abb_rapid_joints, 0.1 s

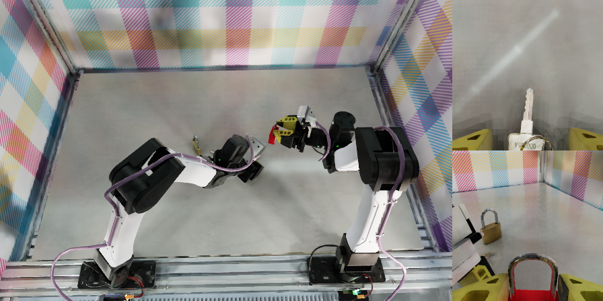R joints 0 114 41 64 -68 -7, 390 -151 128, 37 93 -6, 93 -37 -1, 29. L joints -48 120 61 17 0 0, 342 -76 14, 50 -56 -66, -74 -67 0, 44. Camera -174 22 948, 51 -1 -86, -2 -100 0
T_ROB_R: MoveAbsJ [-0.1,113.5,40.7,64.3,-68.4,-6.9], vmax, fine, tool0;
T_ROB_R: g_MoveTo 29.3;
T_ROB_L: MoveAbsJ [-48.2,119.7,61.4,17.5,-0.1,0.2], vmax, fine, tool0;
T_ROB_L: g_MoveTo 44.2;

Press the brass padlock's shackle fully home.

T_ROB_R: MoveAbsJ [1.3,115.4,41.4,65.7,-66.9,-6.2], vmax, fine, tool0;
T_ROB_R: g_MoveTo 0.0;
T_ROB_L: MoveAbsJ [-48.2,111.8,57.7,12.9,-0.1,0.2], vmax, fine, tool0;
T_ROB_L: g_MoveTo 44.8;
